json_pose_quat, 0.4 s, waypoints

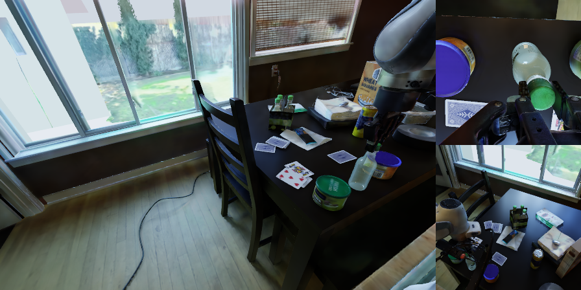R 290 -215 159, -2 1 -100, -1 100 1, 26. Camera 84 342 462, 78 -31 -54, -41 -91 -8
{"arm": {"position": [0.290, -0.215, 0.159], "rotation": [0.012, 0.005, -1.000, -0.004], "gripper": 0.026}}

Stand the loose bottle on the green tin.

{"arm": {"position": [0.292, -0.180, 0.223], "rotation": [-0.001, 0.195, -0.981, 0.002], "gripper": 0.000}}
